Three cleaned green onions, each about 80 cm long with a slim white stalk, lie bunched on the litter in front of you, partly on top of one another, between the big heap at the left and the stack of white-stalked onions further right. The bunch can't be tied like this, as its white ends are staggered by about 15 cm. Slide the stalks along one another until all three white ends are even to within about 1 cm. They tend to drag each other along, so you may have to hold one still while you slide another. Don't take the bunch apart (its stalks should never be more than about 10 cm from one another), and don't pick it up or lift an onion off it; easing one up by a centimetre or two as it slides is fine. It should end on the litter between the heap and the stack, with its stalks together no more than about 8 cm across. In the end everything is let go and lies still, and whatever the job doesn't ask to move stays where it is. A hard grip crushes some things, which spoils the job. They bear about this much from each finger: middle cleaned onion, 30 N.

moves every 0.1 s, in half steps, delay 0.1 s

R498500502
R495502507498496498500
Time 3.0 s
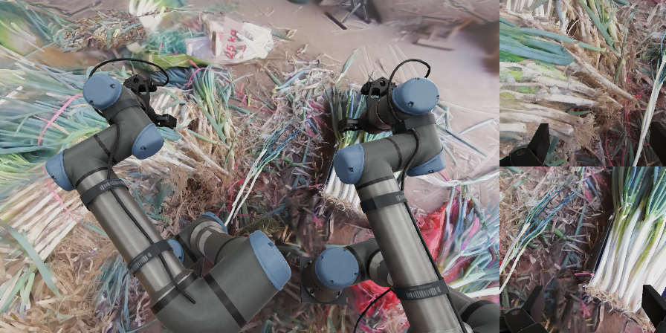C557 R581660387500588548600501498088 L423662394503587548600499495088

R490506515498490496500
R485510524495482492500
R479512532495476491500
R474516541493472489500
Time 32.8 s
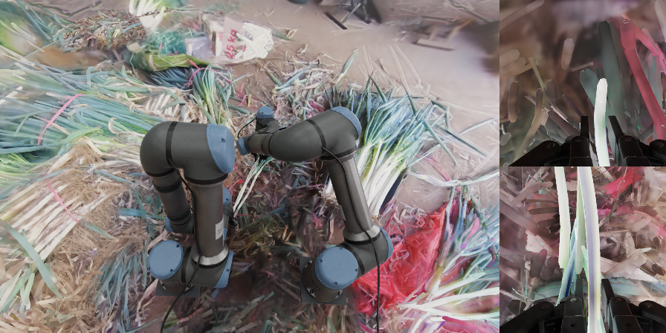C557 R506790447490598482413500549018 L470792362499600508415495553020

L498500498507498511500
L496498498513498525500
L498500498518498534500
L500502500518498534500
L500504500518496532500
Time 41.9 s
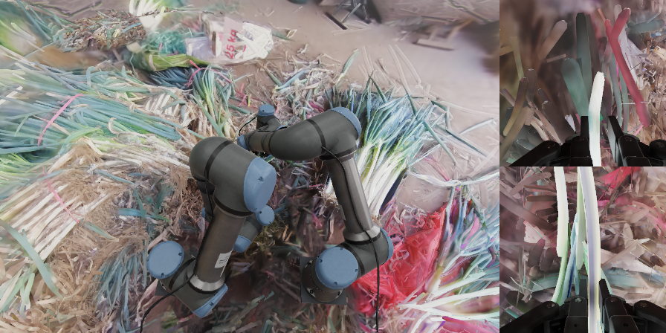C557 R507790450490598482413500549012 L471792366450583526426444536020

R510500519 L506496513492492481500
R510500519 L508498513490492479500
R510500517 L505498509492494485500
R510500513 L505498509492496487500
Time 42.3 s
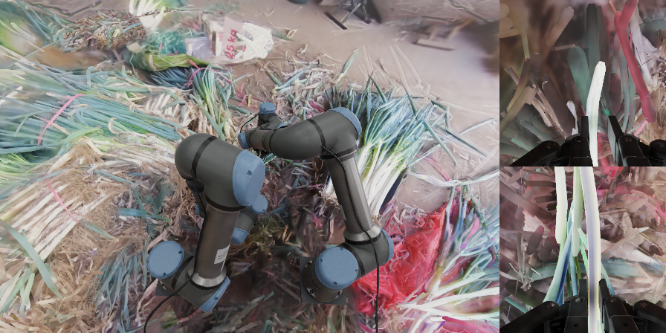C557 R509790453490598482413500549012 L472791369460590519418456535020

R510500515 L503500510494496487500
R510498515 L505500509492496485500
R508498513 L505500509494496487500
R507500511 L505498506495496489500
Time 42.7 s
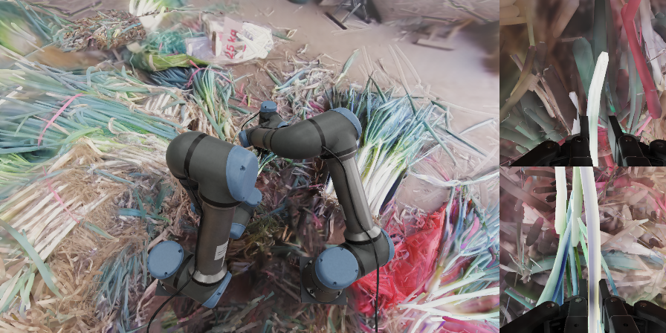C557 R510790456490598482413500549012 L473791371468593514413465535020

R507500509500498500500 L503498506495496491500
R507500509 L503498506495496492500
R507498509 L503500506495498492500
R505500509 L503500506497498492500
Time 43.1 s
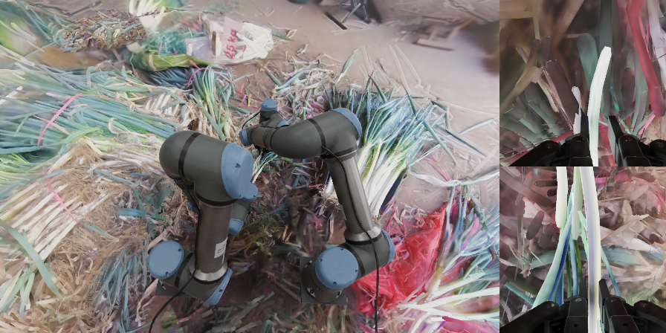C557 R511790457490598482412500548012 L474791372473596510410471533020

R505500508 L502500504497498492500
R505500508 L502498504497498494500
R505500508 L502500502497498494500
R505500508 L500500504497498494500
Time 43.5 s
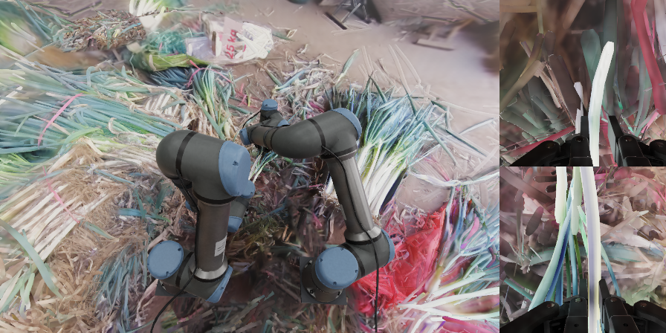C557 R511790459490598482412500548012 L474791373477597508409476533020

R505500506 L500500504497498494500
R505498506 L500498502497498494500
R505498506 L502498502497498494500
R505498506 L502500502497498494500
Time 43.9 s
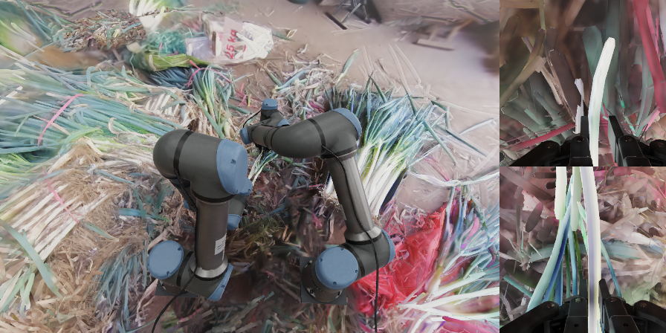C557 R512790459490598482412500548012 L475791374480598507408479532020

R505500508 L502500502497498494500
R505500508 L502500504497498494500
R505500508 L502500504497498494500
R505500506 L500500504497498494500
